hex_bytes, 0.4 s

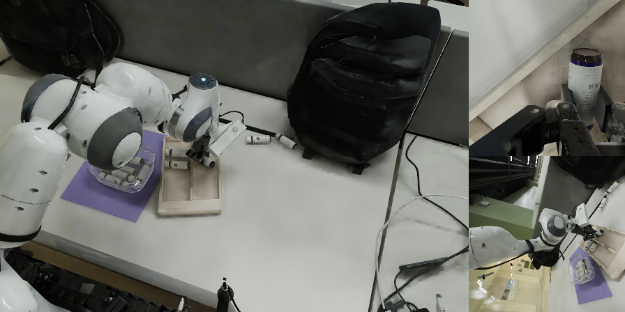R -100 1125 832, -5 100 2, -62 -1 -79, 22. Camera 1147, 0 80 60, 100 0 0

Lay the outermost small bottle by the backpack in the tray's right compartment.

8007FB803800800800FFF
